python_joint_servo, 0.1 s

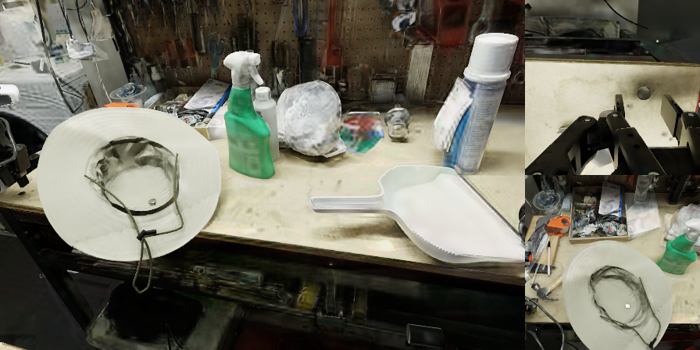R joints 29 -6 -12 -152 -6 147 19, 399 127 41, 0 -1 -100, -3 100 -1, 40. Camera -21 -613 430, 77 28 -57, 28 -95 -9
arm.servo_j([0.508, -0.107, -0.208, -2.658, -0.096, 2.573, 0.337])
arm.gripper.move(0.040)

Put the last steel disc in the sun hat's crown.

arm.servo_j([0.518, -0.092, -0.202, -2.668, -0.073, 2.609, 0.350])
